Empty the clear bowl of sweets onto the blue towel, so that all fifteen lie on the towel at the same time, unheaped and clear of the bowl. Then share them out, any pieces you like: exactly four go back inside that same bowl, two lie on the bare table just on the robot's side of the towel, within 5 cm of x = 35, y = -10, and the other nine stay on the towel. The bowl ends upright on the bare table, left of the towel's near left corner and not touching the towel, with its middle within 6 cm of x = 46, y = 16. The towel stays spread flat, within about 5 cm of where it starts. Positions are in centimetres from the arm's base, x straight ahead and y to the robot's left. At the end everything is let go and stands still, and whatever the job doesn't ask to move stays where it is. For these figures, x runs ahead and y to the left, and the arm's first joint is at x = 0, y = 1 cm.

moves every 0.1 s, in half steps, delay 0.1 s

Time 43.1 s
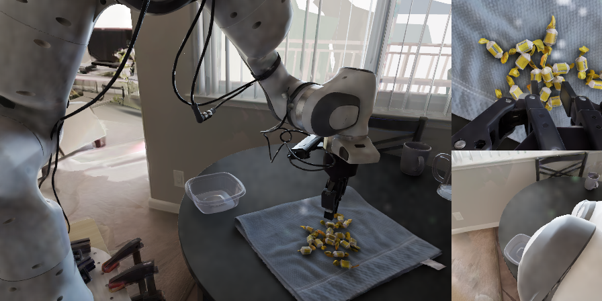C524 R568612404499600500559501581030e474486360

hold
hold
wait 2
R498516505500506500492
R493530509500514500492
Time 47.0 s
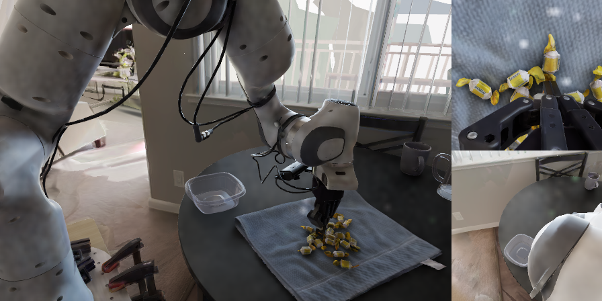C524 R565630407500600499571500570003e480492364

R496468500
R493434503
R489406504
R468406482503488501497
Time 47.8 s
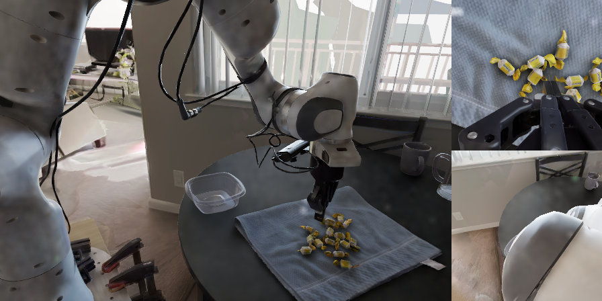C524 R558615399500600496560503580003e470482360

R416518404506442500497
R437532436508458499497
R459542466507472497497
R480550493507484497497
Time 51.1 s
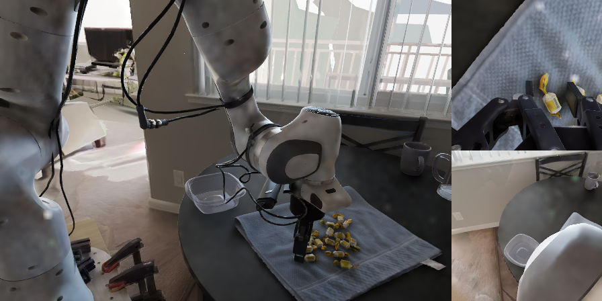C524 R547626387500600500536500593054e468480354

R535382495500482500512
R588394490500460500500
R632420488500440500500
R638458490498440501500
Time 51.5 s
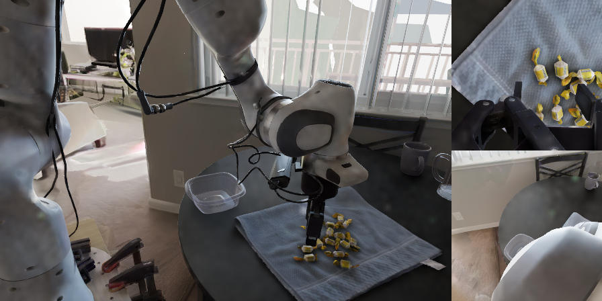C524 R559610386501600500517500599062e467479352

R630490493499446503500
R589514498499466503500
R556522502499480503500
R530520501499490503500
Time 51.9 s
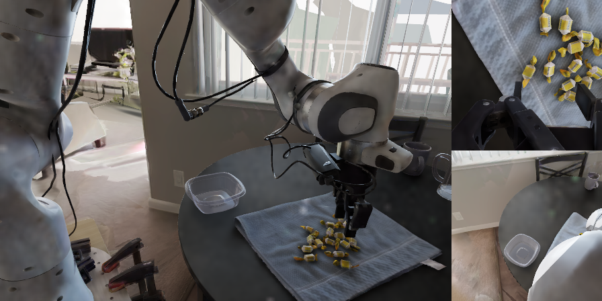C524 R570609385501600501500499600062e472482351

R517512500499494503500
R512506498
R509504496
R507504495
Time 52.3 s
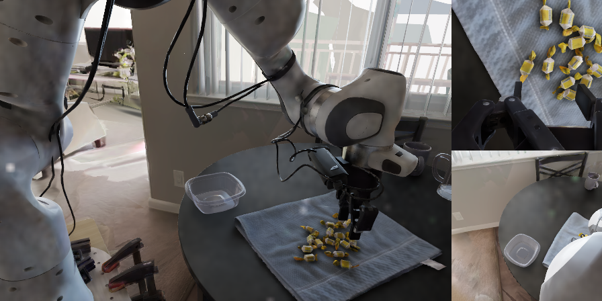C524 R572610386500600501498499600062e474484351

R506504498
R504504499
hold
hold
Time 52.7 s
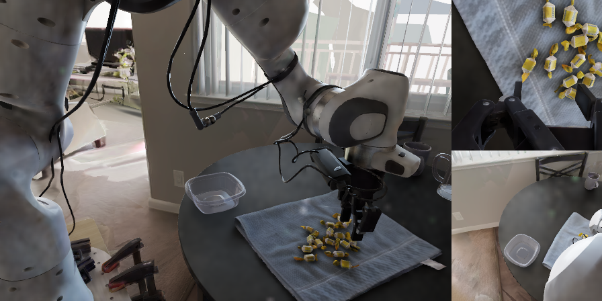C524 R573610385500600500498500600062e475485350

hold
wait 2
R499522496500502500508
R497544493500502500508
R497568493499502498507
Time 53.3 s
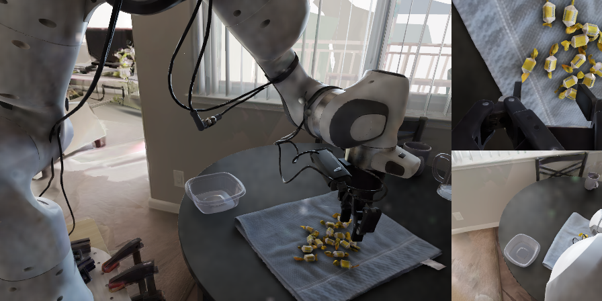C524 R572612385499600500497500600070e477486350

R502582493
R503584497
R504578499
R504562500500504496500
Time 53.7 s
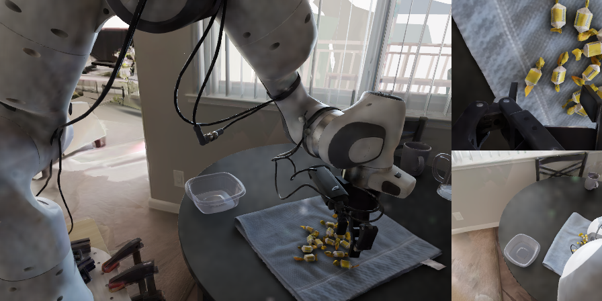C524 R572623384498600500497500600070e481490350

R505548502499504496500
R508534503498504494500
R510524505498504494500
R510516505498504494500
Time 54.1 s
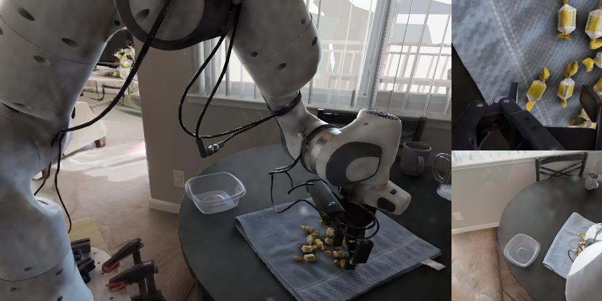C524 R571629384497600500496500600070e483493350

R510510503498504494500
R511506502500504494500
R510504503500504494500
R510504503500504494500
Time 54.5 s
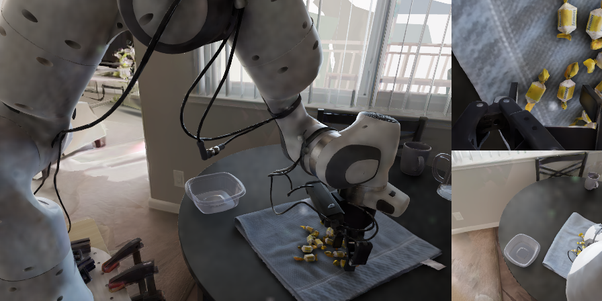C524 R571630384498600500496500600070e484494350

R509504501498504494500
R504504500499504496500
hold
hold
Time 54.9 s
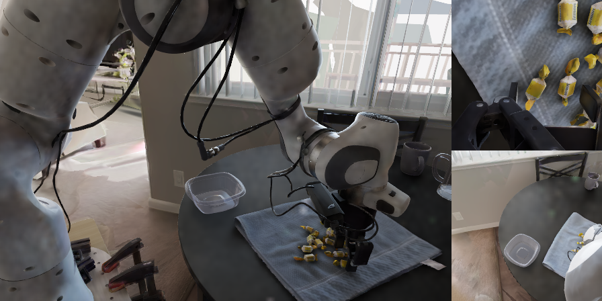C524 R572631385500600500498500600070e484494351

hold
hold
hold
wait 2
R496500501500500500460
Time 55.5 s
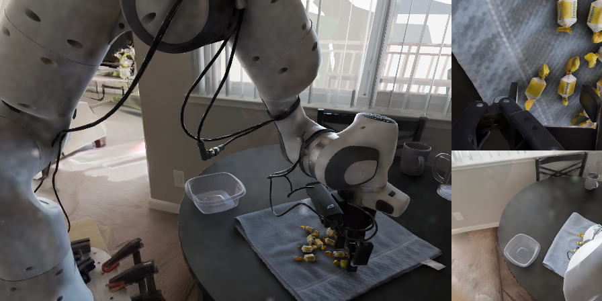C524 R573631384500600500499500600070e484494351

R497502503500500500460
R497502503500500500460
R498502505500500500460
R500502504500500500460
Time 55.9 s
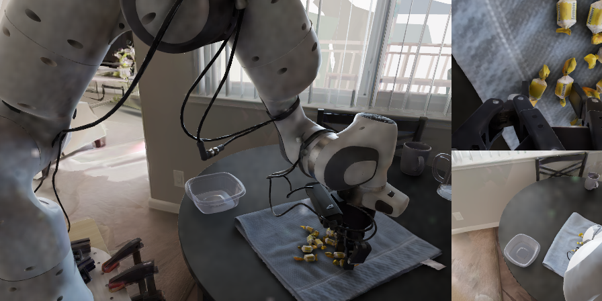C524 R572631385500600500499500600039e484494351

R499502503500500500461
R501486502500500500471
R501468502500500500473
R497430503500500500473
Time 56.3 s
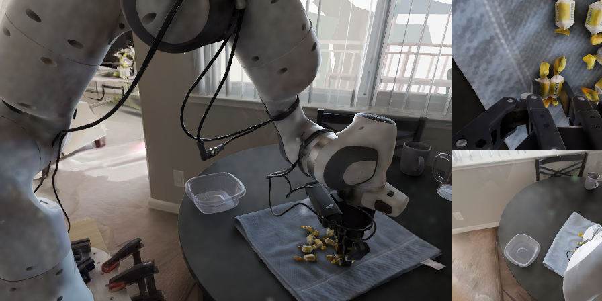C524 R572631385500600500499500600027e483493351

R494390507500500500473
R446390542
R398404574
R353436602500502506490
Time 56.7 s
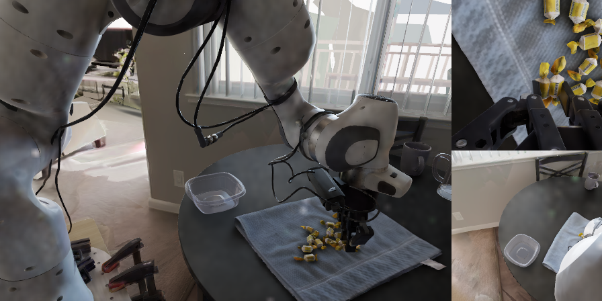C524 R571619390503600500498500600027e478488353

R327460614500504506490
R324470615500504504490
R329472613
R334472609
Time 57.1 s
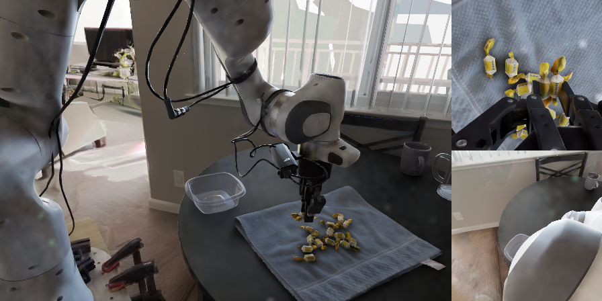C524 R547615410500600500499500600027e467480358

R340470607500504500490
R342470608
R344470607500506500490
R347472608500506500490
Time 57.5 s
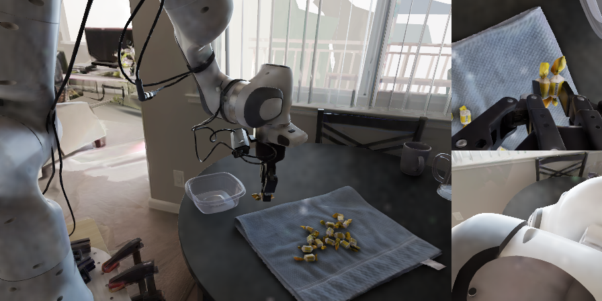C524 R521613431500600500500500600027e456475365

R349474609
R373504592
R396534574
R439570541
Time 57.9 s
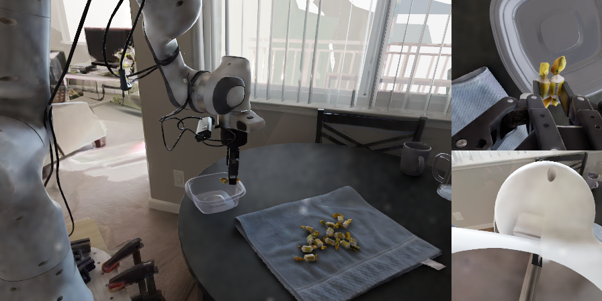C524 R502612446500600500501500600027e452474370

R474598516e550540545
R498600505e557544542
R505590502
R507558506
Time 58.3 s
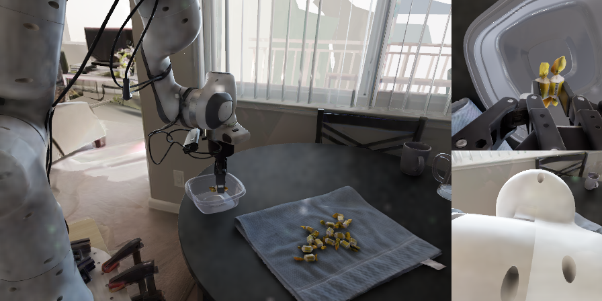C524 R498625447500600500502500600027e456477374

R508528510
R509506513
R511498513
R509496512
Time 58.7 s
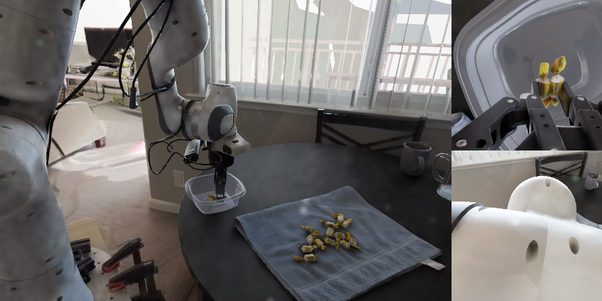C524 R498629447499600500502500600027e459480376

R508498510
R507500506
R505502502
hold
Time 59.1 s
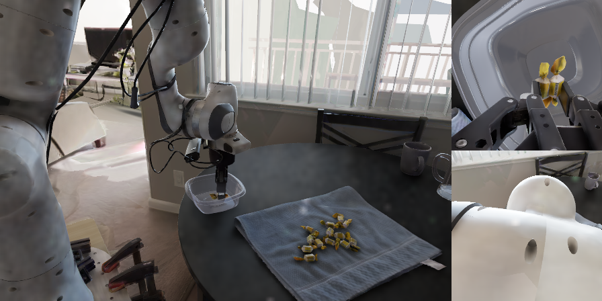C524 R499629448500600501502499600027e459480377

hold
hold
hold
hold
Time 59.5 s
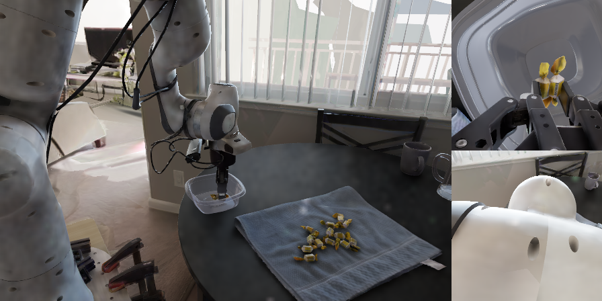C524 R499629448500600500502500600027e460481377

hold
hold
hold
hold
R497498499500500500540
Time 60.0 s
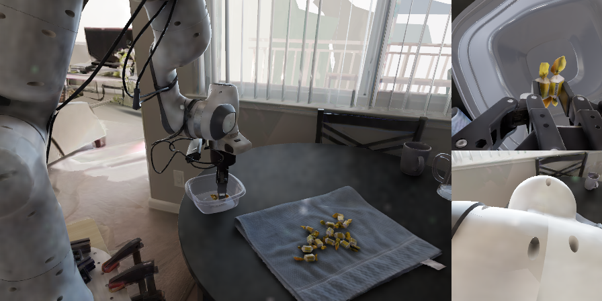C524 R499629448500600500502500600027e460481377

R497498499500502500540
R497498499500502500540
R497498499500500500533
R499462498500500500524
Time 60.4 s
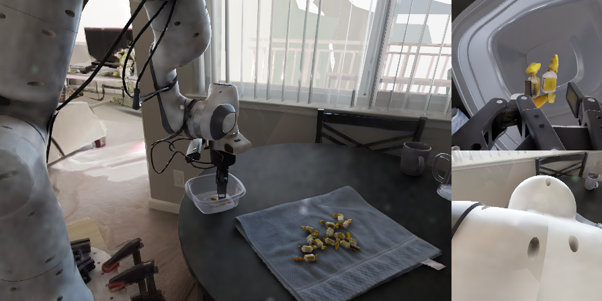C524 R499629448500600500502500600052e459480377

R499426498500500500515
R525392471500502500506
R550368440
R586400396
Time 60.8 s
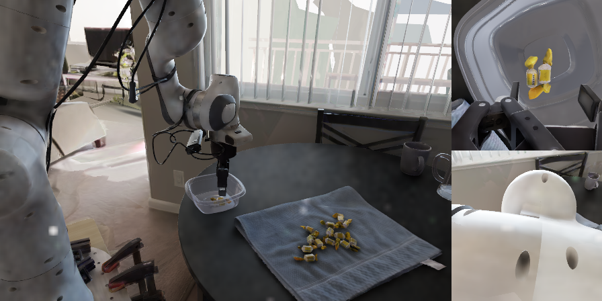C524 R504616445500600499504501600067e455476372

R608442364
R614484345502500499500
R615508342
R615516348
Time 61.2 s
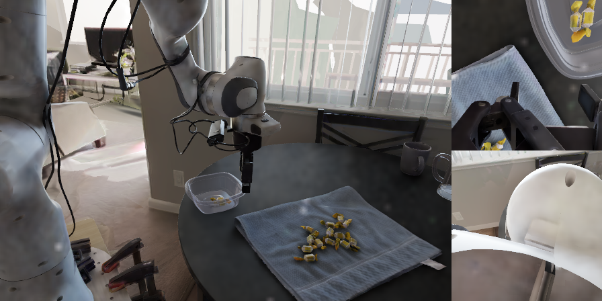C524 R521611426501600497505502600067e452473364

R617514359
R620516366507498502500
R627516374507500502500
R620534389507500502500
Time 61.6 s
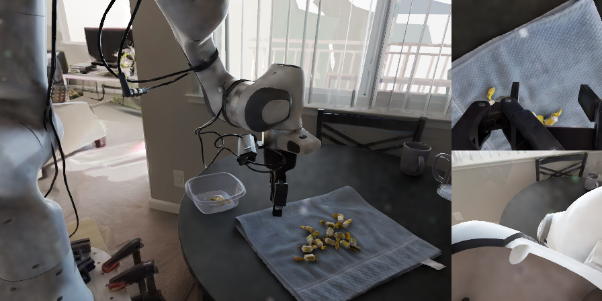C524 R538612402501600497506503600067e457474358

R612550401507498502500
R574578442505496502500
R546596476505496502500
R526592501506496500500
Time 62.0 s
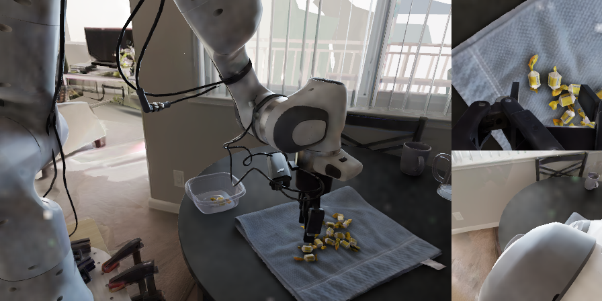C524 R550621389499600498508502600067e467479355

R519580510506496498500
R518556508503496497500e537532513
R517540504
R517522504
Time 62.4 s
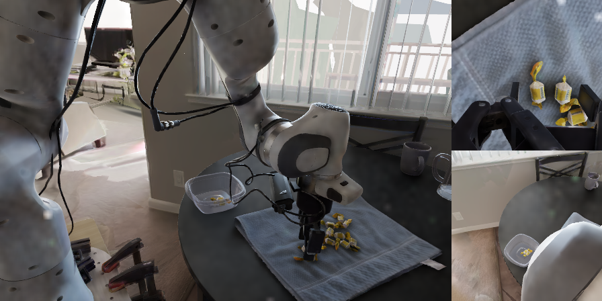C524 R550629389498600498507502600067e473483355

R515512505503498497500
R514508503
R513506501
R511508502
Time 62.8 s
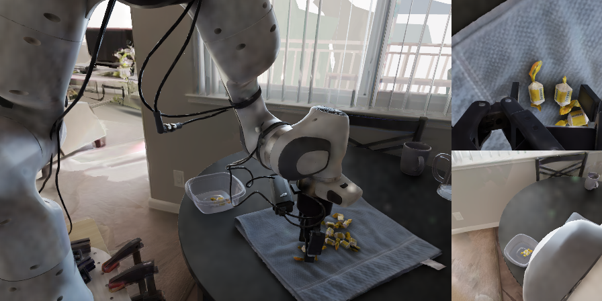C524 R551630390498600498506502600067e474484356

R511508502
R510508503
R507506502
R503504503
